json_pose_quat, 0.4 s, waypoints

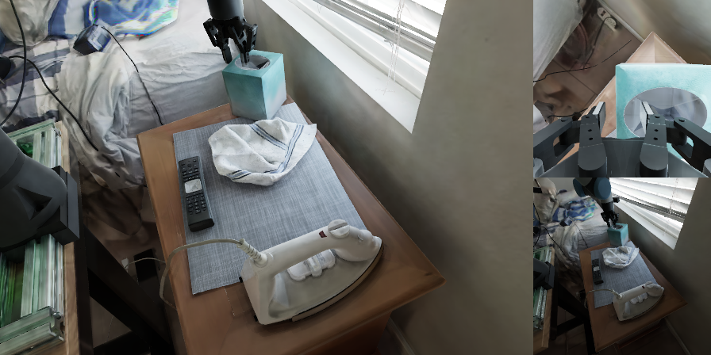R 478 274 135, 0 1 -100, 64 -77 0, 40. Camera 289 -492 554, 18 65 -74, 91 -39 -12
{"arm": {"position": [0.478, 0.274, 0.135], "rotation": [0.002, -0.941, -0.338, -0.002], "gripper": 0.040}}

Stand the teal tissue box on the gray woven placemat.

{"arm": {"position": [0.475, 0.274, 0.123], "rotation": [0.002, -0.942, -0.335, 0.000], "gripper": 0.038}}
